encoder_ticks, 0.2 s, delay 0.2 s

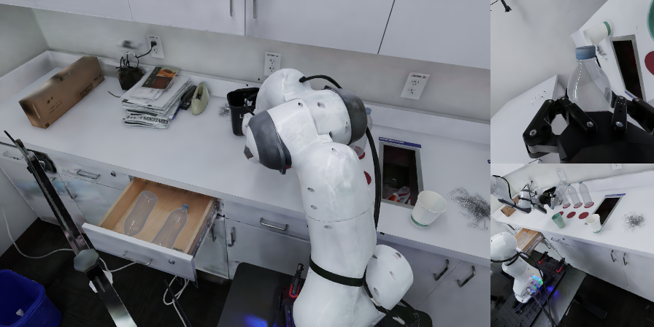R joints 48 30 -19 -110 -61 82 75, 537 17 220, 6 -100 -7, 46 9 -89, 71. Camera -299 130 893, 69 19 -70, 27 -96 0
2589,2386,1828,795,1352,2979,2905,71

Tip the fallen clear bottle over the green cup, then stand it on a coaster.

2505,2413,1849,822,1305,3020,2388,32
